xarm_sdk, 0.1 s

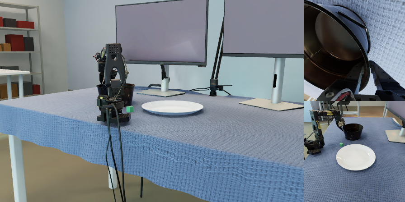R 168 193 74, 22 23 -95, -95 -17 -26, 3. Camera -716 -596 240, 83 53 -18, 54 -84 0
arm.set_servo_cartesian([168.3, 192.6, 73.8, -164.4, 10.2, -77.3])
arm.set_gripper_position(25)

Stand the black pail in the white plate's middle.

arm.set_gripper_position(0)
